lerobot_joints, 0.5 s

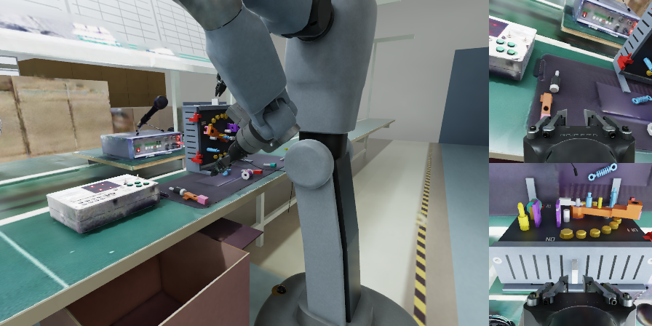R joints 80 61 -104 112 -6 14 -50, 524 -101 334, 51 1 -86, -3 100 0, 22. L joints 53 2 62 -140 -63 -42 -42, 244 239 94, 78 -17 -60, 3 -95 31, 28. Camera -273 801 309, 57 -79 -24, -81 -59 0
{"right_j1.pos": 80.5, "right_j2.pos": 60.7, "right_j3.pos": -103.6, "right_j4.pos": 111.5, "right_j5.pos": -6.4, "right_j6.pos": 14.1, "right_j7.pos": -49.6, "right_grip.pos": 21, "left_j1.pos": 52.8, "left_j2.pos": 1.8, "left_j3.pos": 62.5, "left_j4.pos": -139.8, "left_j5.pos": -63.2, "left_j6.pos": -41.6, "left_j7.pos": -41.9, "left_grip.pos": 27}

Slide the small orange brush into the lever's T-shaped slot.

{"right_j1.pos": 80.5, "right_j2.pos": 60.7, "right_j3.pos": -103.6, "right_j4.pos": 111.5, "right_j5.pos": -6.4, "right_j6.pos": 14.1, "right_j7.pos": -49.6, "right_grip.pos": 22, "left_j1.pos": 58.4, "left_j2.pos": -10.1, "left_j3.pos": 67.0, "left_j4.pos": -134.2, "left_j5.pos": -38.4, "left_j6.pos": -37.7, "left_j7.pos": -70.8, "left_grip.pos": 34}
